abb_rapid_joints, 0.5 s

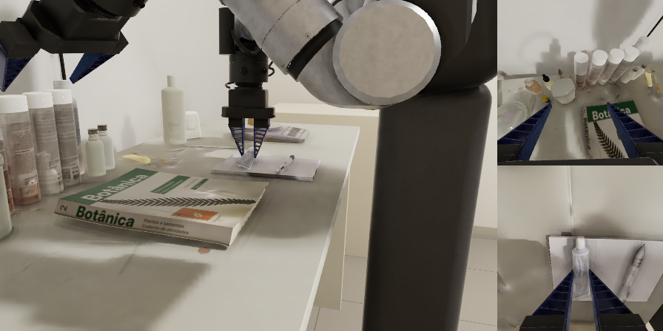R joints -24 -45 31 -109 -47 91 37, 288 -224 27, 0 0 -100, -100 -9 0, 28. L joints -7 9 8 -138 16 84 91, 430 222 217, 79 -12 -61, -13 -99 3, 103. Camera 15 656 244, 29 -92 -26, -95 -30 0
T_ROB_R: MoveAbsJ [-23.6,-45.2,30.7,-108.9,-47.2,90.8,37.2], vmax, fine, tool0;
T_ROB_R: g_MoveTo 27.9;
T_ROB_L: MoveAbsJ [-6.9,8.8,7.7,-137.8,15.6,84.4,91.1], vmax, fine, tool0;
T_ROB_L: g_MoveTo 103.4;

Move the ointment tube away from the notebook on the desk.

T_ROB_R: MoveAbsJ [-24.0,-45.9,29.7,-110.9,-48.4,92.7,38.1], vmax, fine, tool0;
T_ROB_R: g_MoveTo 0.0;
